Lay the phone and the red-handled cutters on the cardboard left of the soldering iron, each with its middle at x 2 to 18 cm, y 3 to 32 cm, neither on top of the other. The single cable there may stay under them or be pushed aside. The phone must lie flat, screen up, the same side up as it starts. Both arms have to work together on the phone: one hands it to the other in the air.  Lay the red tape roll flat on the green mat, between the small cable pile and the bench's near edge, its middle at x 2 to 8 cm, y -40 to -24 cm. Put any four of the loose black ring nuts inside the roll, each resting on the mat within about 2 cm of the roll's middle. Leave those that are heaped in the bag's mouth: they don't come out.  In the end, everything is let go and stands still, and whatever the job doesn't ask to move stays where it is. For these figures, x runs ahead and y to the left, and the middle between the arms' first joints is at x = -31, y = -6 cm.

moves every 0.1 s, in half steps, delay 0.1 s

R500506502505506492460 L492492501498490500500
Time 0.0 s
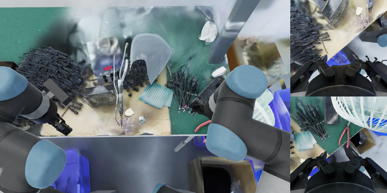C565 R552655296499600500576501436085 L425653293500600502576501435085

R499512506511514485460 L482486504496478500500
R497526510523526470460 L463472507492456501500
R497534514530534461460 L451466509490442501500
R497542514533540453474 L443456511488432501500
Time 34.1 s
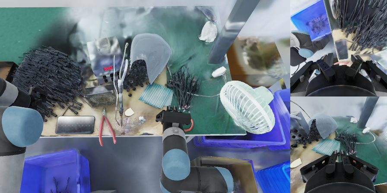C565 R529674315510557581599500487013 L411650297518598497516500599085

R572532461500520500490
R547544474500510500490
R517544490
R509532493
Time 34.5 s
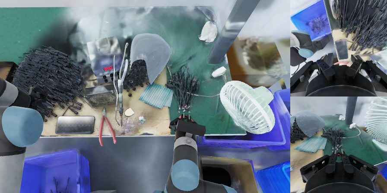C565 R542679309520557580597500476013 L411650297518598497516500599085

R502516498500500500514
R502510498500500500506
R502504500498500500506
R500504500
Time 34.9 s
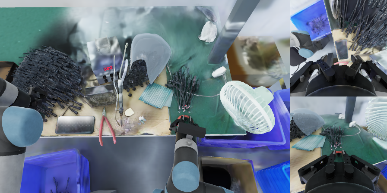C565 R543682308520557580597500476020 L411650297518598497516500599085

hold
hold
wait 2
R498478498
R496454498498498500500
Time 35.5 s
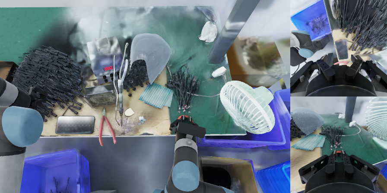C565 R543682308520558579597500476019 L411650297518598497516500599085

R483450527484474495505
R473464558469452489505
R466484583457434484500
R466492587455432484500
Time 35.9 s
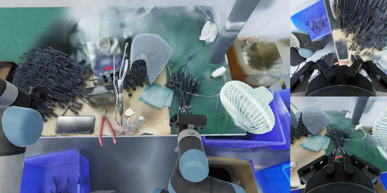C565 R539675314508567574600494494024 L411650297518598497516500599085

R466500589455430484500
R465500591453430484500
R465502591453430484500
R466502589453430484500
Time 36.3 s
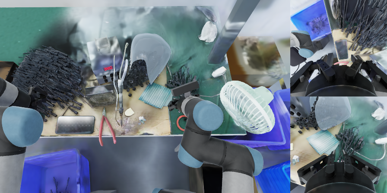C565 R533675330488586550591489539024 L411650297518598497516500599085

R466504589455432484500
R463506591457432482500
R466510589467442483500
R466514585475450484500
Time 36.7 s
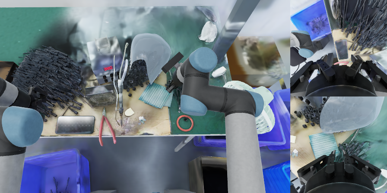C565 R527676346483597518566497575024 L411650297518598497516500599085

R474516564487468489500
R477512548493478491500
R488506521498492496500
R493500509
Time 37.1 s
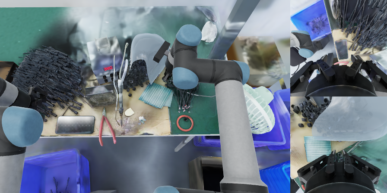C565 R523679358488599506549500587024 L411650297518598497516500599085

hold
hold
hold
R500510500498500496500
R500522500497500492500
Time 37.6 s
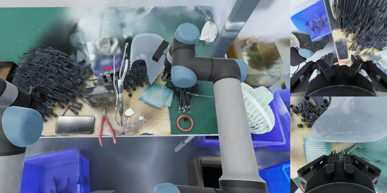C565 R523679357488599506549500587024 L411650297518598497516500599085

R500528500495500489500
R498528500495500491500
R506518497496500496500
R513510493
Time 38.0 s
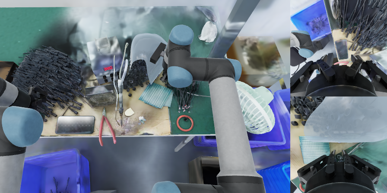C565 R523683357494600504549500587024 L411650297518598497516500599085

R519504490
R521502488
R515500491500500500476
R508500497500500500476
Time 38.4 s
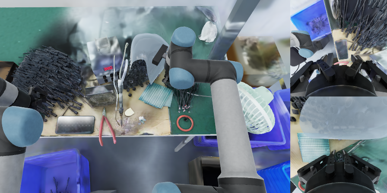C565 R526684356494600503549500587023 L411650297518598497516500599085

R502500500500500500478
R502500500500500500487
R502500500500500500487
R502500500500500500487
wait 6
R489486505
R479470510
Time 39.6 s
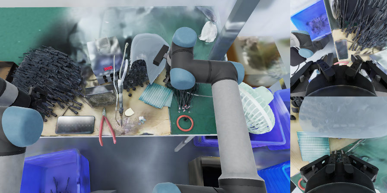C565 R526684356494600503548500587014 L411650297518598497516500599085

R481458510
R492458503
R498476500
R498490500
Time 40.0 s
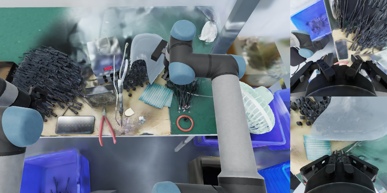C565 R524677357494600503549500587014 L411650297518598497516500599085

hold
hold
R506498480500514500490
R512496461500526500490
R526492418500552500490
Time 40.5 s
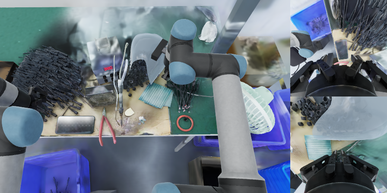C565 R524677355494600503552500585014 L411650297518598497516500599085

R534490393500568500490
R542490367500584500490
R545494364502588500490
R545498360502588500490
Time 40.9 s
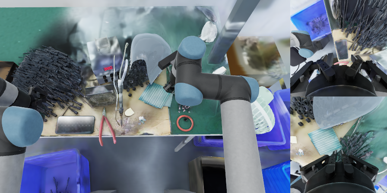C565 R531675333496600505587501550014 L411650297518598497516500599085

R545500358500588500490
R540506371500578500490
R537512383500570500490
R528530420500542498490
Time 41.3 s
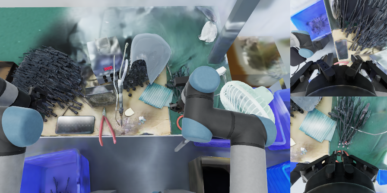C565 R538676312499600507600501507014 L411650297518598497516500599085

R519542448500522500490
R508542479
R503532488
R500516498500500500514
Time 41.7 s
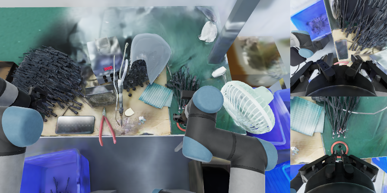C565 R541682303500600507600500493014 L411650297518598497516500599085

R500508498500500500506
R500502500500500500506
hold
hold
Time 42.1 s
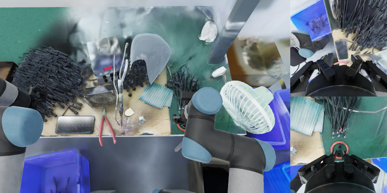C565 R541683303500600507600500493020 L411650297518598497516500599085

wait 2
R498478498
R496456496
R465448527524488502506
R434460558546478506506
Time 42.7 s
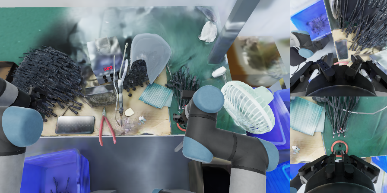C565 R540679303500600508600501493020 L411650297518598497516500599085

R410478584564470508506
R410488584563470510500
R412496580561470510500
R415496576559472510500
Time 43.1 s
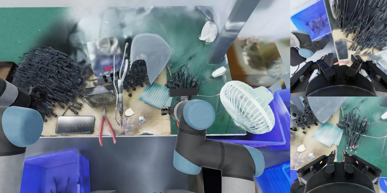C565 R526675317491590542599505511026 L411650297518598497516500599085

R421498571555474509500
R423500567552476507500
R426502565544478506500
R424506565540480506500
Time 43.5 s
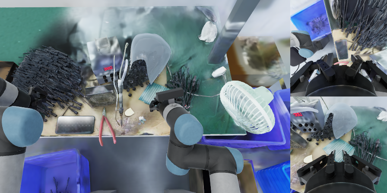C565 R511674331477567570596502529026 L411650297518598497516500599085

R428512566526486504500
R430516564516492503500
R445514549
R461510534
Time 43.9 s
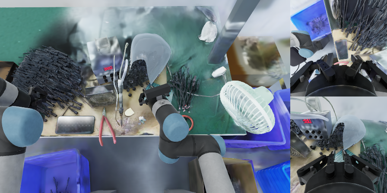C565 R500676341471558576594500535026 L411650297518598497516500599085

R480504516
R489500509
R496498502
R498498502
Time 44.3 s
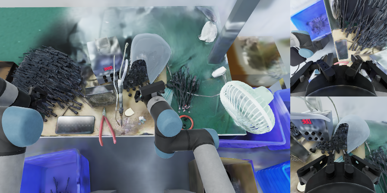C565 R497677344471557577593500535026 L411650297518598497516500599085

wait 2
R495510510
R492522517
R490526525
R490522525
R490512521
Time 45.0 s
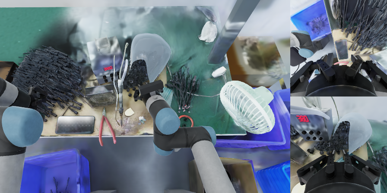C565 R495681347471557577593500536026 L411650297518598497516500599085

R492506517
R495500512500500500475
R497500506500500500475
R500500502500500500476
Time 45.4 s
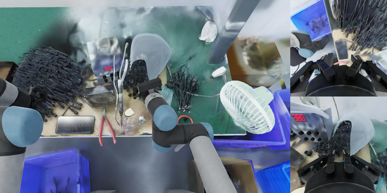C565 R494682350471557576593500536019 L411650297518598497516500599085

R500500500500500500487
R503486490500500500487
R508472481500500500487
R510464475
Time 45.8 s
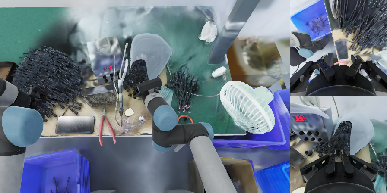C565 R495680349471557576593500536013 L411650297518598497516500599085

R510470477
R505484486
R505494494
hold
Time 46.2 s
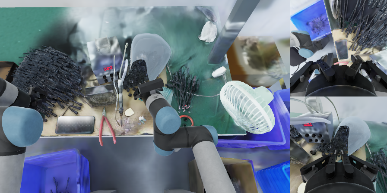C565 R496676346471557576593500536013 L411650297518598497516500599085

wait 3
R518498484500506500490
R533498467500514500490
R568496434500528500490
R590496414500540500490
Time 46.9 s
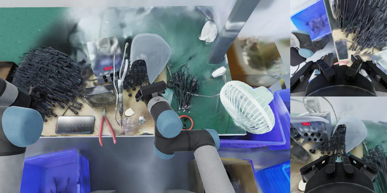C565 R499676342475557578595500531013 L411650297518598497516500599085

R610492396500548500490
R613492392500550500490
R615492388500550500490
R615494390500550500490
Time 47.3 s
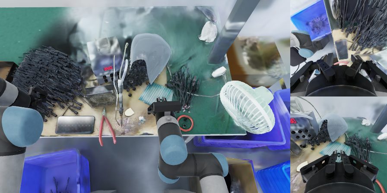C565 R518675324498558582600500503013 L411650297518598497516500599085

R601502405500542500490
R586512420500534500490
R557530449500520500490
R537540469500510500490
